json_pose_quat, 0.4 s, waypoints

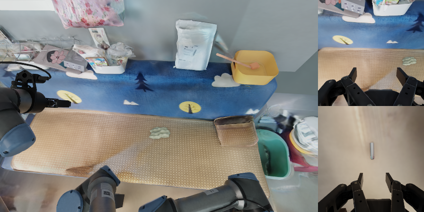R 6 23 152, 6 1 -100, -98 18 -5, 52. L 373 470 952, 47 1 -88, 1 -100 -1, 88. Camera 79 -2 1510, 48 8 -87, 9 -99 -5
{"right": {"position": [0.006, 0.023, 0.152], "rotation": [0.024, -0.640, 0.768, -0.015], "gripper": 0.052}, "left": {"position": [0.373, 0.470, 0.952], "rotation": [0.005, -0.970, -0.002, -0.244], "gripper": 0.088}}

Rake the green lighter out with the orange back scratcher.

{"right": {"position": [0.006, -0.018, 0.105], "rotation": [0.003, -0.641, 0.768, 0.001]}}
